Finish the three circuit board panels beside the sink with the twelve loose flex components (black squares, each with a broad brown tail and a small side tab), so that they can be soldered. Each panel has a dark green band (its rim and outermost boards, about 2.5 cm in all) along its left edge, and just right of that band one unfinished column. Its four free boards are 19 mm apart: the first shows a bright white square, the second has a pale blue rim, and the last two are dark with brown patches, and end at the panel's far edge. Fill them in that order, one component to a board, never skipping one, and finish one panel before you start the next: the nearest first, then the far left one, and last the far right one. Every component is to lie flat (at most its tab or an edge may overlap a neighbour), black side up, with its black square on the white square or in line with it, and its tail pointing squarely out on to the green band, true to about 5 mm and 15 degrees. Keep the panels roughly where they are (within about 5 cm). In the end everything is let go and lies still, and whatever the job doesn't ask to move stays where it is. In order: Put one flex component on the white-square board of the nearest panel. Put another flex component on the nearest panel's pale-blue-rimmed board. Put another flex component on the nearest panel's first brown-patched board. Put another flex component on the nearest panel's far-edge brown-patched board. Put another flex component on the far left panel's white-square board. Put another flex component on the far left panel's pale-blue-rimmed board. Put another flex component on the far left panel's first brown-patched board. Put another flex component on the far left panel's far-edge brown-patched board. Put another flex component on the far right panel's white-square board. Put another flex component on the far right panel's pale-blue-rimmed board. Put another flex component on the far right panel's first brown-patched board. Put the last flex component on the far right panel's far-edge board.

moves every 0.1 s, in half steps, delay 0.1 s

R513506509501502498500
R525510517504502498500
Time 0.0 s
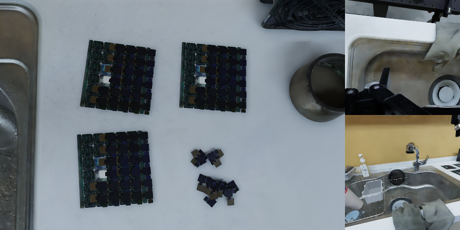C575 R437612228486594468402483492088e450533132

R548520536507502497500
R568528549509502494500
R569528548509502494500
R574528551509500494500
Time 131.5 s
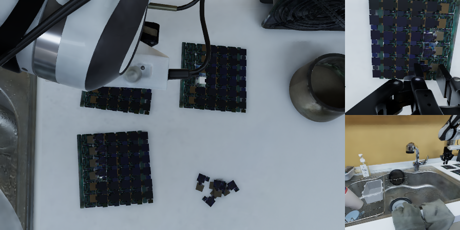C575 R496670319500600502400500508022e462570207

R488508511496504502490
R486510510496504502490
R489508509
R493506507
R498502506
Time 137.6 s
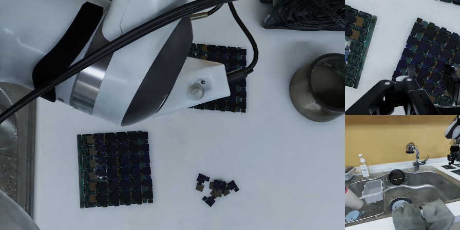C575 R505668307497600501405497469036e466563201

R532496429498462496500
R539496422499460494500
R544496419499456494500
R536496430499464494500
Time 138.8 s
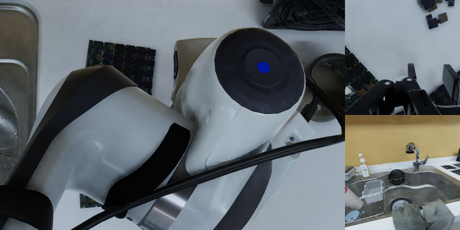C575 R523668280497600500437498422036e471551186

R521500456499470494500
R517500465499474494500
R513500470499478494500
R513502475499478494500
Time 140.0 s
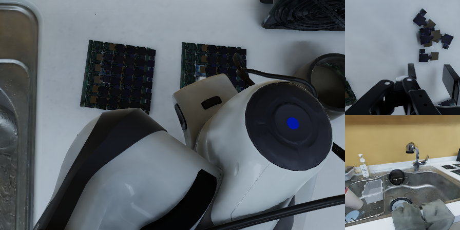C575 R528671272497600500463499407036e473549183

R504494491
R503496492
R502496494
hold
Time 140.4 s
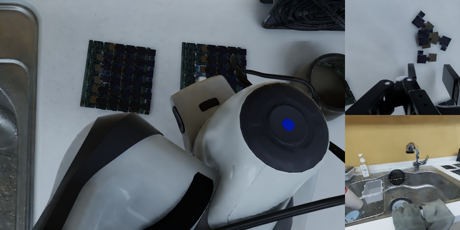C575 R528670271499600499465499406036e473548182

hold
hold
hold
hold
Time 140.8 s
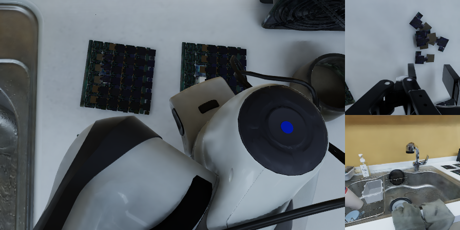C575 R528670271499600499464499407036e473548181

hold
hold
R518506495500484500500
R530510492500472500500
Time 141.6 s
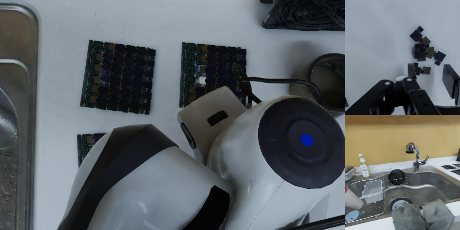C575 R533670268500600499478499402036e475548181

R520514502499474502500
R514518507500482500500
R509520511502488501500
R508522513502490501500
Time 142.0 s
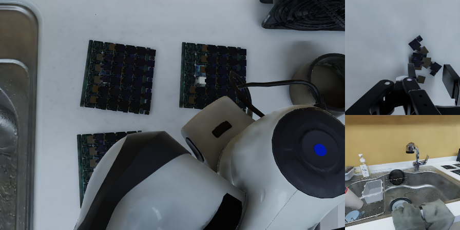C575 R535672267500600499487499401036e476549180

R506522512501492503500
R506520509499494502500
R506518509
R508516510
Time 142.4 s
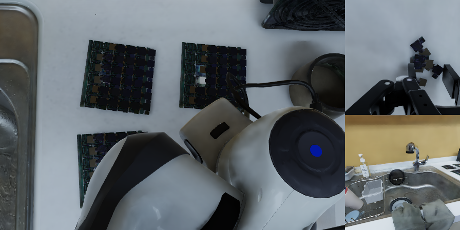C575 R535673267500600499488499401036e476549181

R508514510
R508512510
R508512510
R508510510
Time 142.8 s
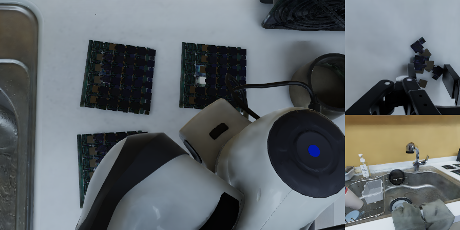C575 R535674267500600499488499401036e477550182

R508510510
R508508510
R506506509
R505504506
hold
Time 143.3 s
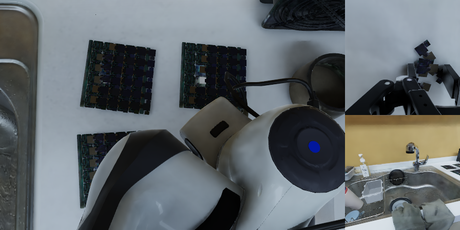C575 R536675268500600499490499401036e477551183

hold
hold
R497498498
R497498498
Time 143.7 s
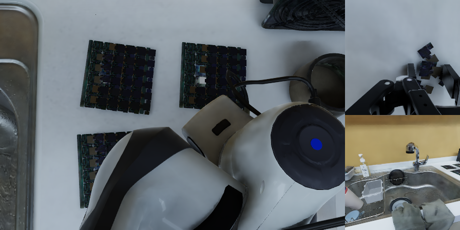C575 R536676268500600499490499400036e478551183

R497498498
R497498498
R497498498
R497498498
R497498498
R497498498502500501465
R497498498502500501465
R497498498502500501468
R495500497499500502478
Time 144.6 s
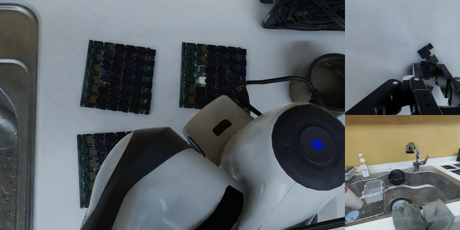C575 R536675268500600499490499400022e478551183

R495500497500500500480
R495500497500500500480
R495500497500500500480
R495500497
R497500498
R497500498
R497500498
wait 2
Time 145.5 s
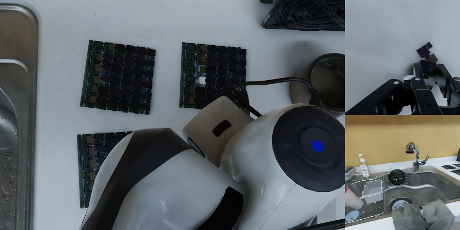C575 R536675268499600499490499400022e478551183

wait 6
R499494502
R497488501
R497476501
R498464499
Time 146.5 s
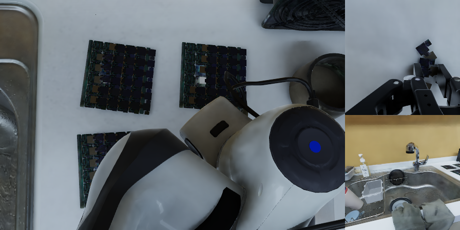C575 R535675268499600499491499400022e477550182

R494458505500518500490
R485458511499534502490
R472470527496548502490
R462480544496554502490
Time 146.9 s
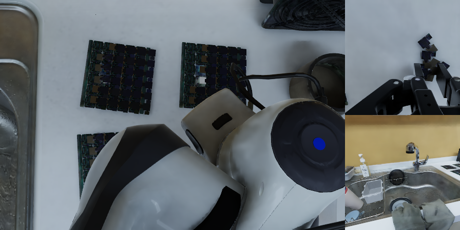C575 R533670270500600501479501402022e475549181

R455490561496556502490
R452496574496558502490
R453500579496558502490
R457506584494560501490
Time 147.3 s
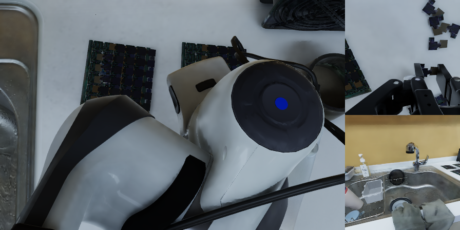C575 R524667279499600502453501411022e472550184

R458508585494560501490
R460508586494560501490
R461508588494558501490
R461508588494558501490
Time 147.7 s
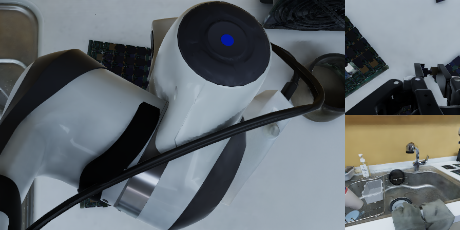C575 R515667291499600502430500428022e469553190

R462508590494560501490
R462508590496560499490
R459508591496560499490
R459510591496560499490
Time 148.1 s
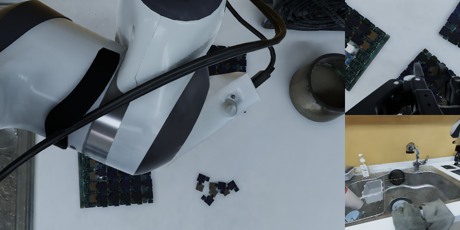C575 R506667303498600502413500451022e467558197

R461510588494558498490
R469510581494552498490
R478510567494542498490
R486510559496540499490
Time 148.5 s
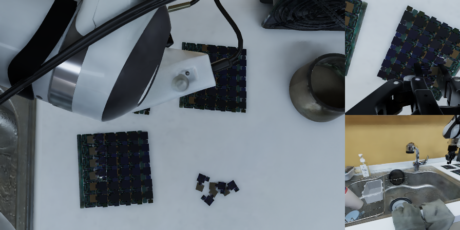C575 R498667314498600502404499474022e464564203

R492510550496538499490
R495510543496536499490
R498510535494530498490
R500514529494530498490
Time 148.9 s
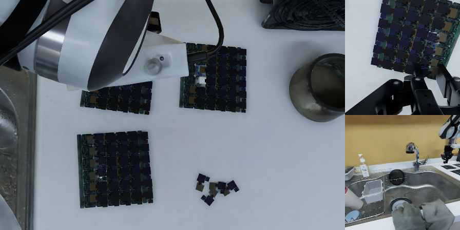C575 R495667319498600503401498489022e462569206

R500516524494532498490
R502520521494534498490
R504520519494532498490
R507522515496524499490
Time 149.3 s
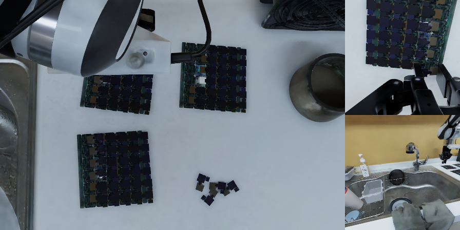C575 R493668322498600503400498503022e462572208

R508522510496516499490
R510518507496510499490
R511512505495508497490
R511510505495506497490
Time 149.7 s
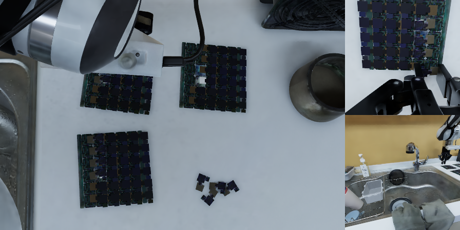C575 R493670323498600502400498507022e462573209

R511508505497506498490
R511508505497506498490
R511508505
R507504505
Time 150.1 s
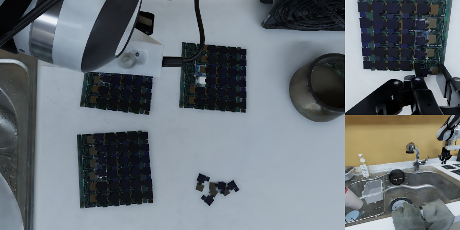C575 R494671323498600501400498510022e462574210

R505502503
hold
hold
R501496498
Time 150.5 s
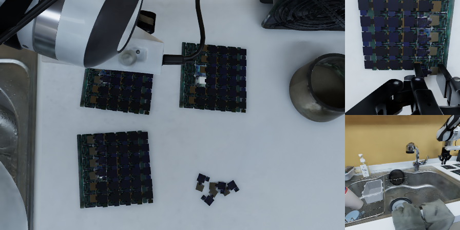C575 R494671324499600501401498510022e462576211

R502498497
R502498497
R502500497
R501500496
R501500496
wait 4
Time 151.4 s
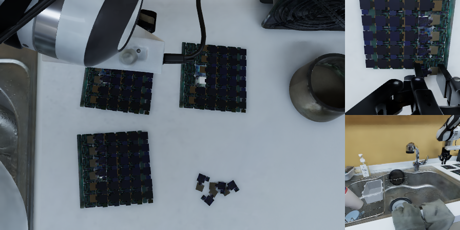C575 R495671324499600501401499510022e462576211

hold
R498506496
R498510496
R498512496
R498510499
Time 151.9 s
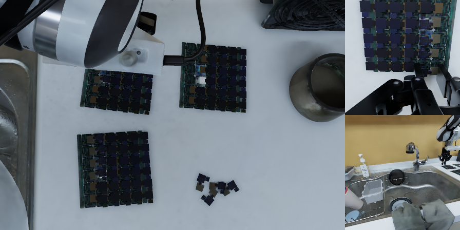C575 R495672323499600500401499510022e462576211

R498510503
R498508506
R498508506
R499508509
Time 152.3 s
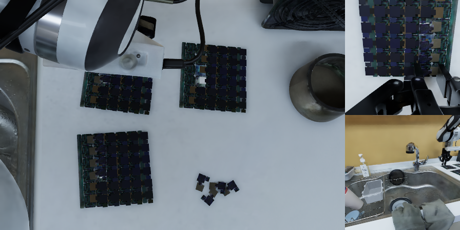C575 R494673322499600499401499510022e462576211

R499506509
R499506509
R499506509
R498504511
R499504512
R499502509
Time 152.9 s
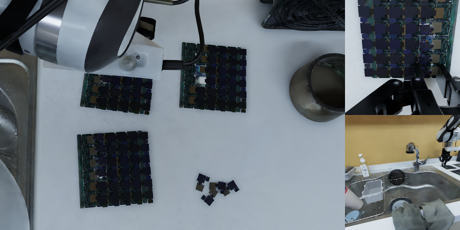C575 R494674322499600500401499510022e462576211

R501502506
hold
hold
hold
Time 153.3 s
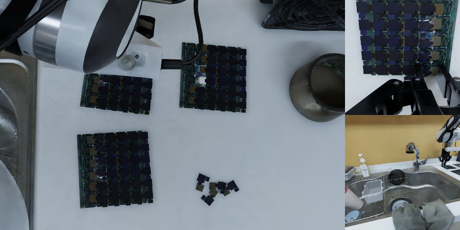C575 R494674323499600501401499510022e462576211

hold
R500502500500498500514
R500502500500498500510
R500502500500498500510
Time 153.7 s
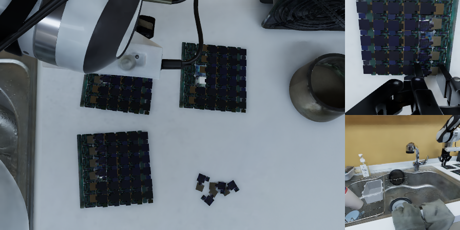C575 R494674323499600501401499510028e462576211

hold
hold
hold
hold
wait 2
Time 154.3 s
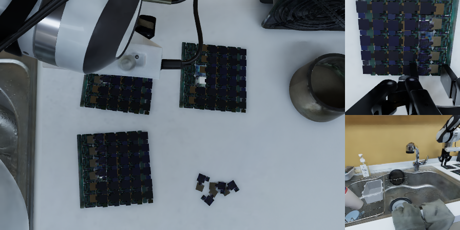C575 R494674323499600501400499510032e462576211

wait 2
R500492500
R500486500
R500474500
R500464500
R507458493500518500500
R514456480497534501500
